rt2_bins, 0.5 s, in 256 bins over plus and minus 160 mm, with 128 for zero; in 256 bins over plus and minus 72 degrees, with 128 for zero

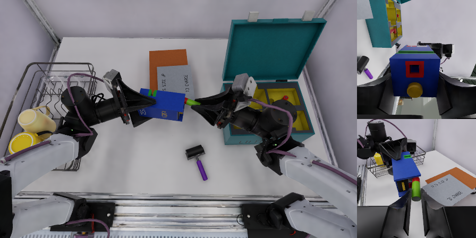R 273 -49 244, 41 91 11, 91 -41 -4, 16. L 274 75 224, 39 -92 -4, 3 -3 100, 60. Camera -1 0 728, 43 0 -90, 1 -100 0

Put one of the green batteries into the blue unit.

0 129 133 127 128 129 129 252 128 128 128 128 128 128 137
